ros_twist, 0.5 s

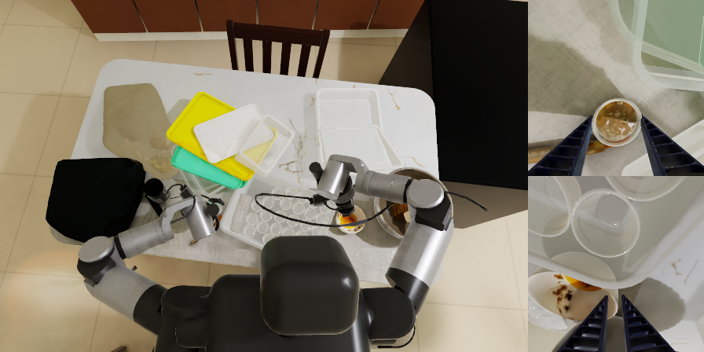R 340 -272 45, -12 -31 -94, 99 0 -12, 19. L 335 233 23, 30 4 -95, 63 -75 17, 59. Camera 65 44 1204, 32 -1 -95, -2 -100 0

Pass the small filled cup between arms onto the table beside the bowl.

right_twist: {linear: {x: 0.000, y: 0.000, z: 0.000}, angular: {x: 0.00, y: 0.00, z: 0.00}}
right_gripper: {position: 0.020}
left_twist: {linear: {x: 0.002, y: 0.000, z: -0.001}, angular: {x: 0.00, y: -0.01, z: 0.01}}
left_gripper: {position: 0.050}
